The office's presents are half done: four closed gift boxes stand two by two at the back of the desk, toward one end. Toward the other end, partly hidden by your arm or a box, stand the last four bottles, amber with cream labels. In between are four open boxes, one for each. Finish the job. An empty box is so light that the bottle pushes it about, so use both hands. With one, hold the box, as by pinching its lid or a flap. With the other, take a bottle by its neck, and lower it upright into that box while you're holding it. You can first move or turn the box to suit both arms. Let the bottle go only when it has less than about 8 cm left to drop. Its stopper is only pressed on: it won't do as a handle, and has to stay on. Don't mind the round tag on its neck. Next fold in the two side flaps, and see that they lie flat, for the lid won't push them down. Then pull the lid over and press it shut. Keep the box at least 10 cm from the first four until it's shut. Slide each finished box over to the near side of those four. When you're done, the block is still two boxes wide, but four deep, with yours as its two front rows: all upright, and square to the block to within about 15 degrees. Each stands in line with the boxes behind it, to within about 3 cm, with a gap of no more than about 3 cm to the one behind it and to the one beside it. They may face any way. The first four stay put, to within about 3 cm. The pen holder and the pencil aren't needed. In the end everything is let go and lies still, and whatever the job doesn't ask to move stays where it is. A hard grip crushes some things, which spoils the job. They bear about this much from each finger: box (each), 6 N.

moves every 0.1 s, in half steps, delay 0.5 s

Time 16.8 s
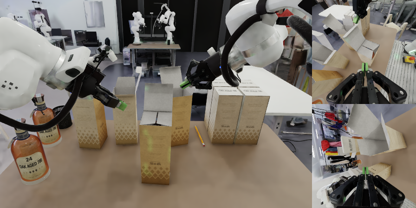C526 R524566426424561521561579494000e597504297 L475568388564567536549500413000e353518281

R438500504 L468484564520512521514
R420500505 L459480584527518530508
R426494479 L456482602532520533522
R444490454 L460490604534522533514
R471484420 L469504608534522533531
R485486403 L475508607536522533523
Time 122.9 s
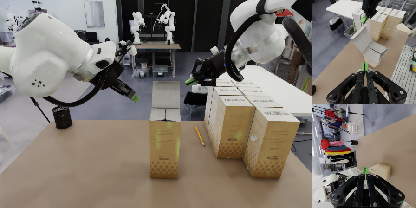C526 R530567435423561519561579496000e595506305 L484568401557570543560500420000e358513301

R441500501 L463494536496492503514
R425500500 L453492546497490505507
R429494477 L442492558495488507520
R447490458 L440492558495488507513
R474484425 L443490560495488507530
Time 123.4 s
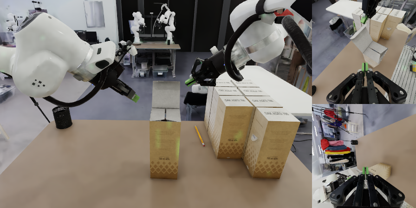C526 R529566435423561518562579496000e594506305 L483568402557570543560500420000e358513300

R491484406 L443490560495488507522
R498494397 L441492560495488507530
R498504401 L443492560495488507522
R496530413 L451494550497490505531
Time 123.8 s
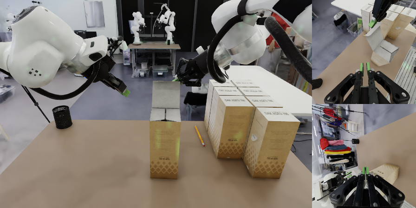C526 R515566431423562518562578496000e593506305 L472567413551573545567499426014e358514300

R495544418 L460494543497492505523
R500560435 L477496524496496503524
R500564449 L488498512498498502516
R500554472e503500495 L498500502500500500508e508496497
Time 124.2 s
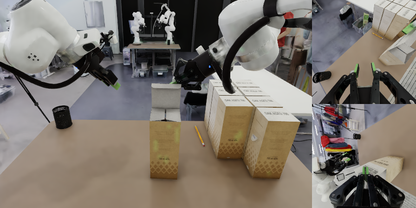C526 R511563413423561518561579496000e613505296 L460565425543577547574500432045e360513302

R497544484e496498503
R499526496
R500518500
R498506500500502498500
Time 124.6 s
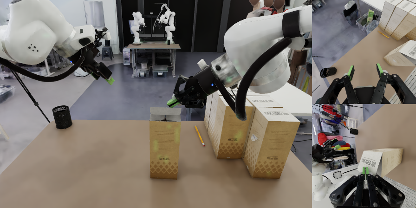C526 R511573397423562518562578496000e622507290 L453564433539579547577500436076e362512303

R498500500499502492500
R484486488490504477500
R472474478484506464500
R458472462478510449514
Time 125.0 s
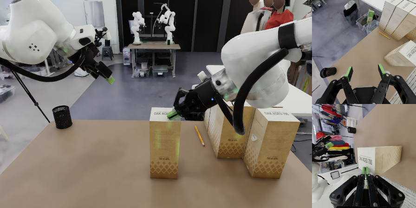C526 R510580394423561519562579496000e622507290 L453564433539579547577500437081e363511303

R452480451474512439506
R445484444471512434517
R441484447471512434509
R452510465484516440526
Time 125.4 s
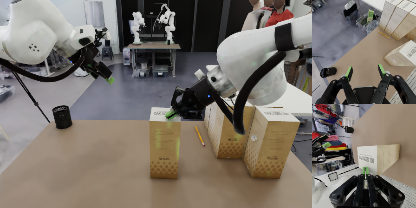C526 R508578392430569517569572492000e618506289 L453564433539579548577500436081e363511303

R459532482497520444516
R473574506519526454526
R484596525534528460519
R492616538543528463521
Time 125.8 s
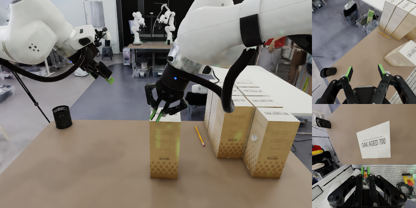C526 R497575380466594505591534475013e601503289 L453564433539579548577500436081e363511303

R492618536543530463512
R489618542545530463521
R490616540545528463513
R500606538547528462521
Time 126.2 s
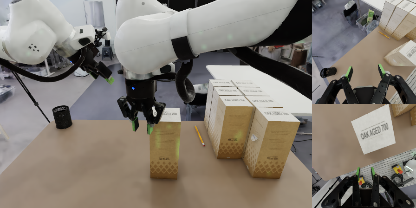C526 R489585377505599511591499460040e580507298 L453564433539579548577500436081e363511303

R510600537547530462514e386598534
R521590533545530463514e395608529
R527582530543530465508
R522554521532520475500
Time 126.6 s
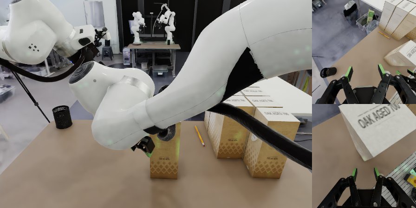C526 R488611384537586536579492439060e563515305 L453564433539579548577500436081e363511303

R512532512520512483500
R505506507507506493500
R501500506
hold
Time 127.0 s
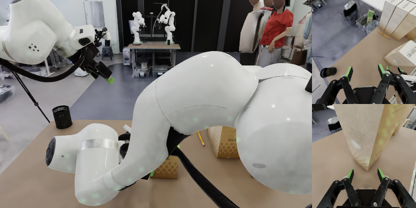C526 R493632391567556549561496421080e541534310 L453564433539579548577500436081e363511303

hold
hold
hold
R509500505
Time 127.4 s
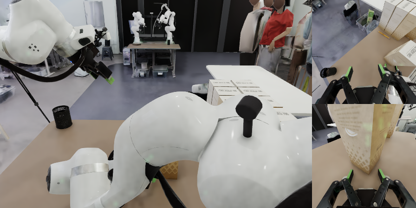C526 R495639394576542550555500416081e531547311 L453564433539579548577500436081e363511303

R518500509
R531500517
R538502522
R539502518
R538502512
R543500501
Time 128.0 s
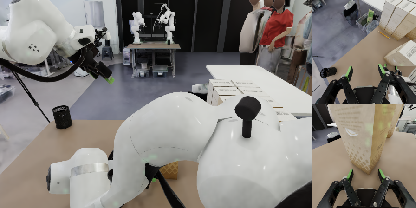C526 R496639394576542549555499416081e532547311 L453564433539579548577500436081e363511303

R554502497
R566502496500496502500
R574502494500494502500
R580504491500494502500
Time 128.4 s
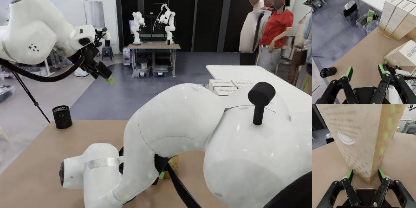C526 R503639398576542549555499416081e535542313 L453564433539579548577500436081e363511303

R578504492500494500500
R574504492
R576502492500496500500
R578504492500494502500
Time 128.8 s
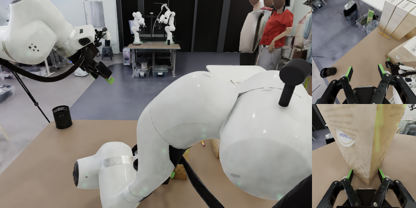C526 R514638397575542551556499417081e540535312 L453564433539579548577500436081e363511303

R578504492500494502500
R578504492500494502500
R576504496500494500500
R577504498500490500500
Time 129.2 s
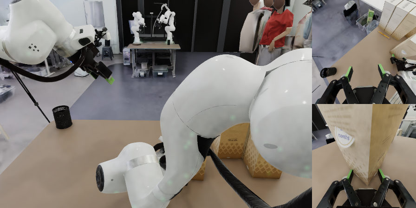C526 R529638396574542553559499419081e548526310 L453564433539579548577500436081e363511303

R577504498500490502500
R575504500500488502500
R573502502500488500500
R564502506500492500500
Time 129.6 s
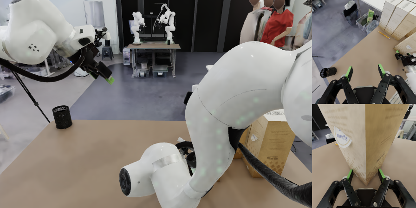C526 R544638395571542556562500422081e557519309 L453564433539579548577500436081e363511303

R556502507500494502500
R544502511
R540504510
R528504508
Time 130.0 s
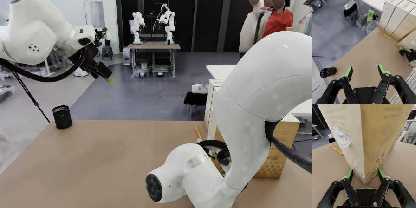C526 R559638395567542562568499427081e566514307 L453564433539579548577500436081e363511303

R519504505
R501500494
R492496485
R471480468
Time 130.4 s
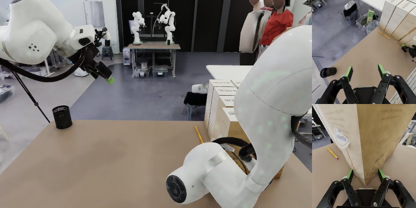C526 R569638397564542564571500429081e572511307 L453564433539579548577500436081e363511303

R455464459
R447438460
R448422466
R449414474
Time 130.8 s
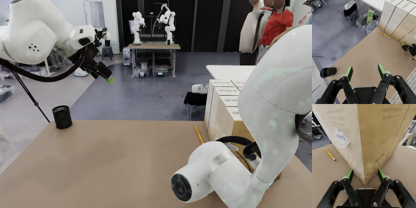C526 R571638397564542564571500429081e573510307 L453564433539579548577500436081e363511303

R451418473
R467444481
R478464487
R493488495
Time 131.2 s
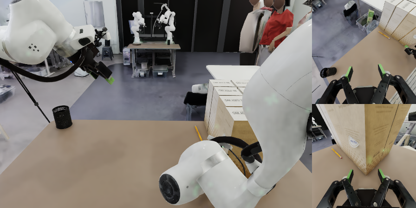C526 R562629390564542565571501429081e577508301 L453564433539579548577500436081e363511303

R497496496
hold
hold
hold
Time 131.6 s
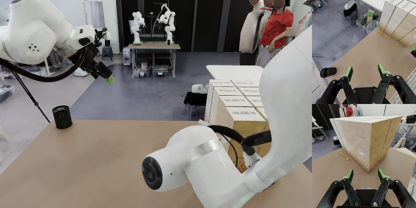C526 R553614386564542564571500429081e584505296 L453564433539579548577500436081e363511303

hold
hold
hold
hold
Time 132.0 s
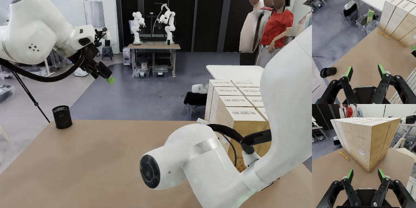C526 R552613386564542564571500429081e584505295 L453564433539579547577500436081e363511303

hold
hold
hold
hold
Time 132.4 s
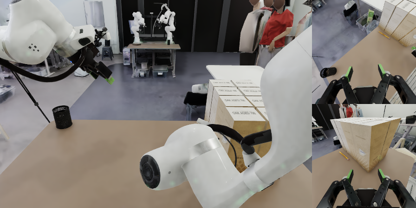C526 R552613385564542564571500429081e585505295 L453564433539579547577500436081e363511303

hold
hold
hold
hold
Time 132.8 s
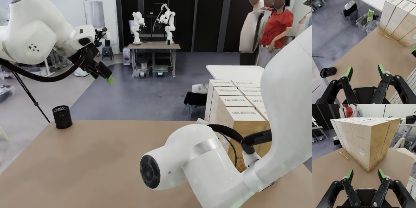C526 R552613385564542564571500429081e585505295 L453564433539579547577500436081e363511303

done
